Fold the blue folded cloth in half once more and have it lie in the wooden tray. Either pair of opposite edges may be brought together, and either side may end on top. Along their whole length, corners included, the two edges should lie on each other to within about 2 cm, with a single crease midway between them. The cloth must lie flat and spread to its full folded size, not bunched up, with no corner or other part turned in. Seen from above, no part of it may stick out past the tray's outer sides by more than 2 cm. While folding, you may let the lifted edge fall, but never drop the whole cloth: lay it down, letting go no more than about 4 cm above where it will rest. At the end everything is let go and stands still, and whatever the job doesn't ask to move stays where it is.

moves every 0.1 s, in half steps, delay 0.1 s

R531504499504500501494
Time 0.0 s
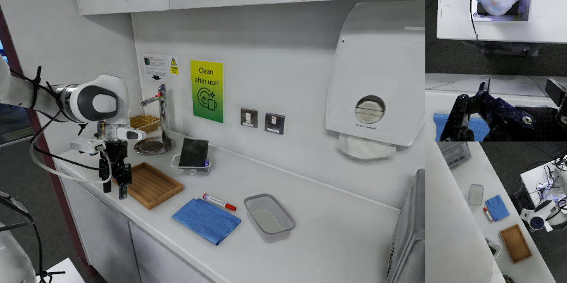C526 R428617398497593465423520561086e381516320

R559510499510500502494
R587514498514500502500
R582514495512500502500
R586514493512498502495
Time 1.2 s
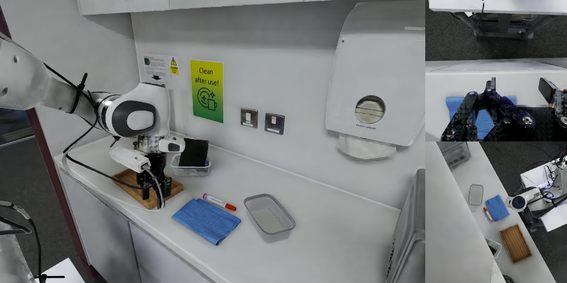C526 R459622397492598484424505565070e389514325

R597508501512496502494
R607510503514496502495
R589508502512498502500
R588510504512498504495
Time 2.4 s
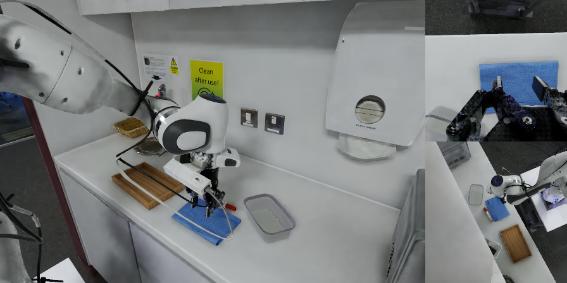C526 R494628395488599502424490565053e408515337

R571508509512500502495
R563504510512498502500
R558504507510498502500
R552502506510498502500
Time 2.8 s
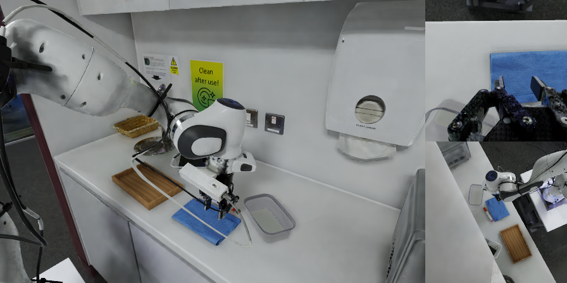C526 R502629395487599506425487564048e414516340

R543500507508498501500
R540500506508500501500
R536498506508500501500
R534498505508498501500
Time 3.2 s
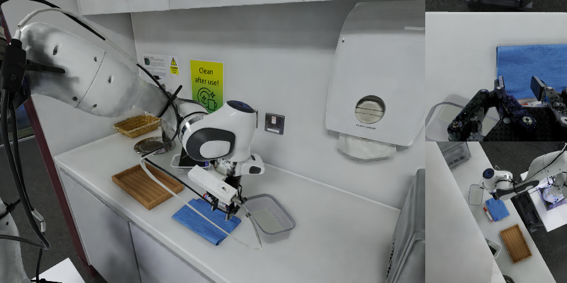C526 R507630396487599508425485564048e417517342

R534498503508498501500
R528498504506498501500
R522496503
R515496504
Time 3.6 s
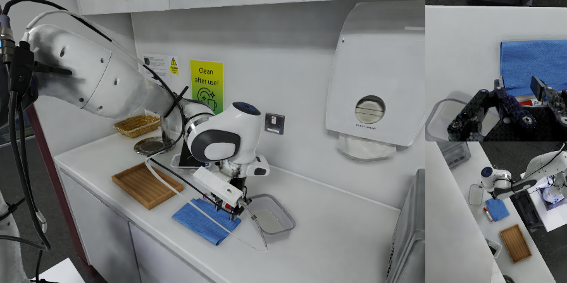C526 R509630396487599509425484564048e419518343

R512494504
R512494504
R510494504
R510494502
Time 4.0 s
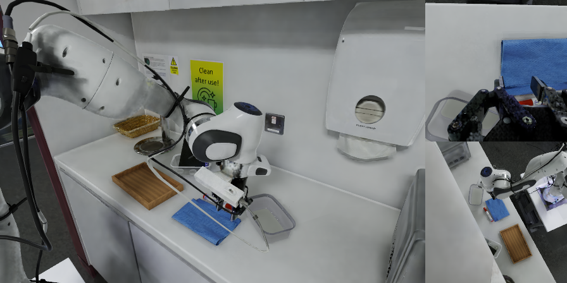C526 R510630396487599510424484563048e419518343

R506496499
hold
hold
R496500501
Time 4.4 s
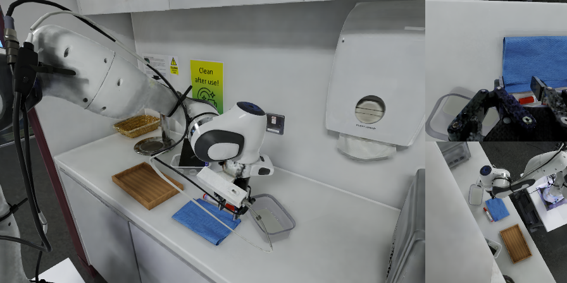C526 R511630396487599511424483563048e420518343

R496500501
hold
R499530506
R501554508
